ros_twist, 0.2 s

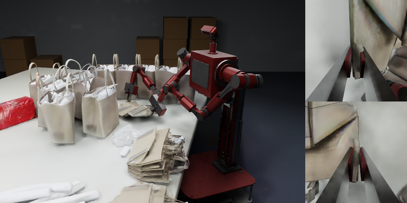R 454 -585 86, 27 9 -96, 21 -98 -3, 9. L 356 -224 84, 16 -52 -84, 20 -81 54, 11. Camera 1041 1609 900, -33 -88 -34, -94 35 0

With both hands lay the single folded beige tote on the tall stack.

right_twist: {linear: {x: -0.024, y: 0.046, z: 0.033}, angular: {x: 0.10, y: -0.03, z: -0.03}}
right_gripper: {position: 0.000}
left_twist: {linear: {x: -0.004, y: 0.048, z: 0.028}, angular: {x: 0.01, y: -0.08, z: -0.08}}
left_gripper: {position: 0.000}
